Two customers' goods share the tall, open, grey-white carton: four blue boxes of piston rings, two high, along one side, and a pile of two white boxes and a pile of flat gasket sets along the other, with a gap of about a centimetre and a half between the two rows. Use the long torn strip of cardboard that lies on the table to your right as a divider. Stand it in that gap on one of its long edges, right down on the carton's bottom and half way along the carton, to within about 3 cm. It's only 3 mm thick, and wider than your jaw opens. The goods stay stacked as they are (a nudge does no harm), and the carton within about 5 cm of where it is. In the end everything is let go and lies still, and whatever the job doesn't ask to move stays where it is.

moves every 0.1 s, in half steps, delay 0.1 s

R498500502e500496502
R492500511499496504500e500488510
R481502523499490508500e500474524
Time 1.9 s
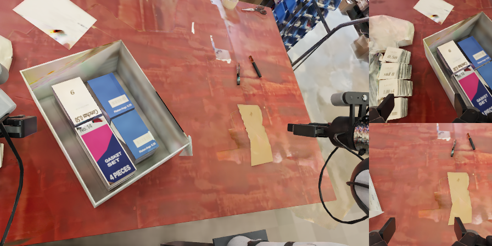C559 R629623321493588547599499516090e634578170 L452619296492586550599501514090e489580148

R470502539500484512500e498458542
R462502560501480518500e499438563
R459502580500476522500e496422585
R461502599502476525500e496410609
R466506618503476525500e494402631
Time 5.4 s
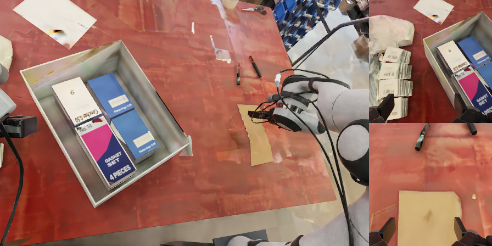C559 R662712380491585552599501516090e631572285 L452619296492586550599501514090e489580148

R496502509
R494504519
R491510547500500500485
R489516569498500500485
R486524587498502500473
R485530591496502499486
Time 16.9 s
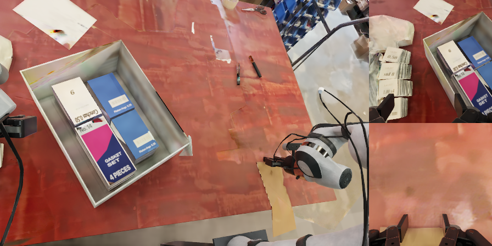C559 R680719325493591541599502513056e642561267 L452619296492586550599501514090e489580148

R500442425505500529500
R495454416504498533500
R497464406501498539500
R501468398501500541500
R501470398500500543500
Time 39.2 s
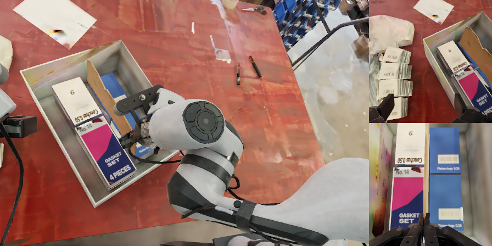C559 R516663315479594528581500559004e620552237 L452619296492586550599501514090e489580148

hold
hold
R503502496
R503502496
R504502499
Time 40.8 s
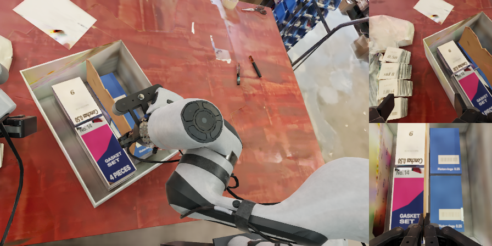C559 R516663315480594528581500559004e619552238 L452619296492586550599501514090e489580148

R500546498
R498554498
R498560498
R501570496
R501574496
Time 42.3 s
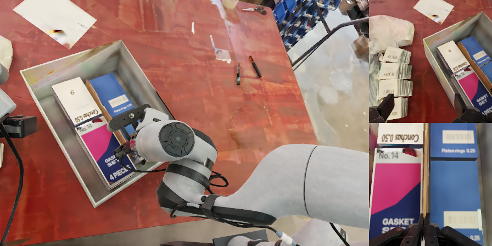C559 R516689315482595526581499559004e605557248 L452619296492586550599501514090e489580148

R500516500
R502516500
R502514502
R502510502
R502506502
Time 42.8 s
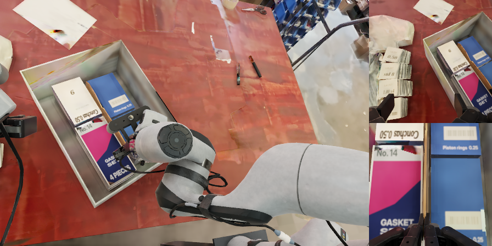C559 R516691314482595526581499559004e604557249 L452619296492586550599501514090e489580148

R502502502
R504502503
R504502503
R504502501
R505502497
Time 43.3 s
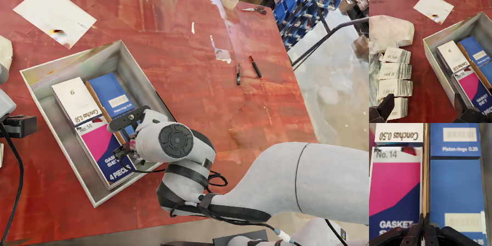C559 R516691315481594527581500559004e604558250 L452619296492586550599501514090e489580148

R503502494
R501500494
R499498496
R499496496
R500496498
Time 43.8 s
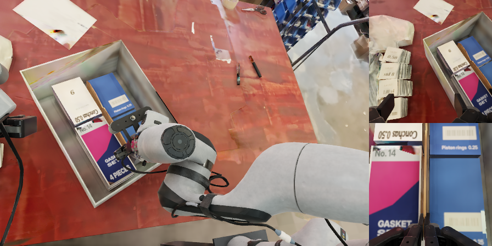C559 R516692315480594527581500559004e604558250 L452619296492586550599501514090e489580148

hold
hold
hold
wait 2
R500496500500500500521
R500496500500500500521
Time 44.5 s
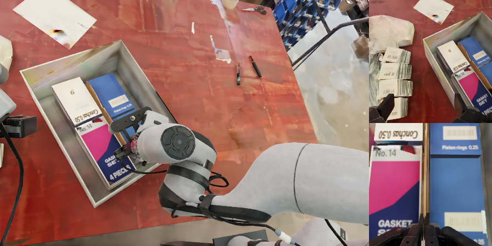C559 R516692315480594527581500559004e604558250 L452619296492586550599501514090e489580148

R500496498500500500521
R500498498500500498511
hold
hold
R504502499
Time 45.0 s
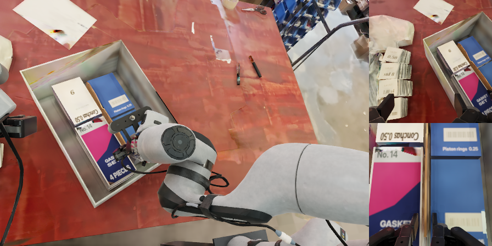C559 R515691315480594527581501559025e604557249 L452619296492586550599501514090e489580148

R504502501
R504502501
hold
hold
R500490502
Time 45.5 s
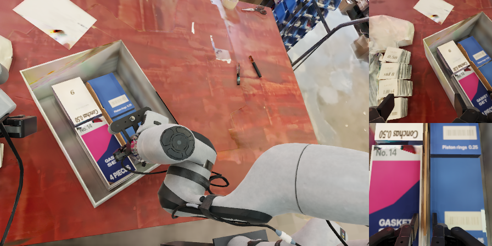C559 R516692315481594527581500559025e604557249 L452619296492586550599501514090e489580148

R500482502
R498456502
R498434502
R496400499500500502514
R492372497498498502514
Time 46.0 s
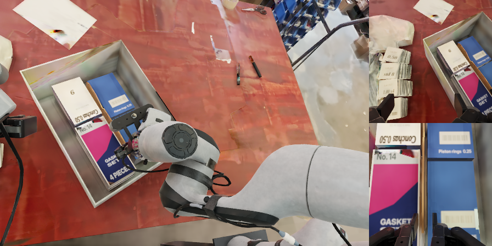C559 R517685316482594528582499558026e609555246 L452619296492586550599501514090e489580148

R491354492498496502528
R492344490498494502516
R490348490498494502526
R490356490498494502515
R487390492496494501517
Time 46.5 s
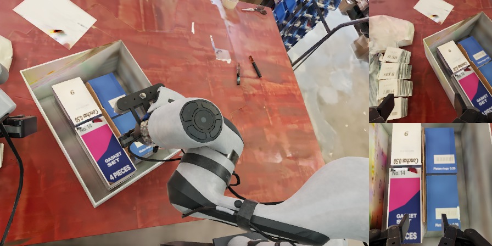C559 R518656316482594530583498556064e621552237 L452619296492586550599501514090e489580148

R483422493495492503506
R481462494493492503500
R481488494494492501500
R480502496494492501500
R480504496496492501500
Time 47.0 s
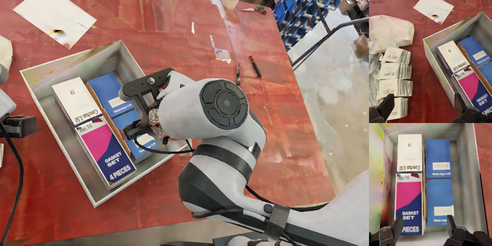C559 R519646315482594530583498556070e627551233 L452619296492586550599501514090e489580148

R478504496496492501500
R478504496496492501500
R480502498496494501500
R483504503
R489504506
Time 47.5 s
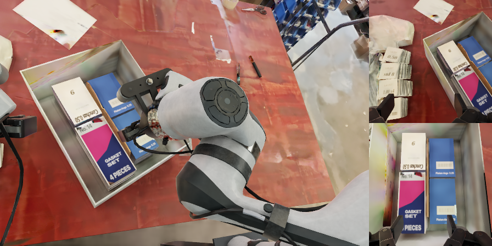C559 R517646314480594527581500559070e626551233 L452619296492586550599501514090e489580148

R493504507
R499502506
R501500504
R504498503
R504498499
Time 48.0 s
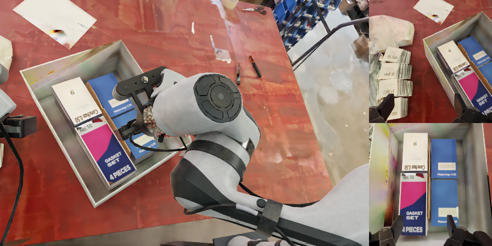C559 R515647315480594527581500559070e624551234 L452619296492586550599501514090e489580148

R504498499
R503498496
R503498496
R503498496
R504498499
R504498499
R504498499
R504498499
R504498499
R504498499
R503498496
R503500496
R503500496
R502502498
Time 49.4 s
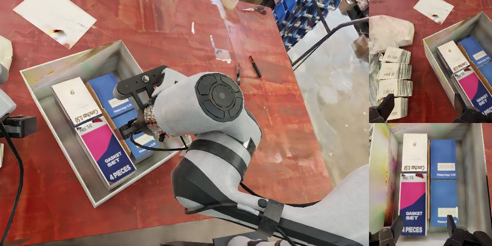C559 R516646315480594527581500559070e624551234 L452619296492586550599501514090e489580148

R502502498
R502504498
R502504498
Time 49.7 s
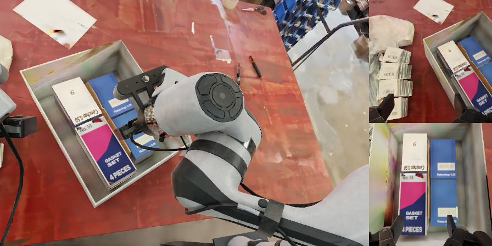C559 R516646315480594527581500559070e624551234 L452619296492586550599501514090e489580148

done
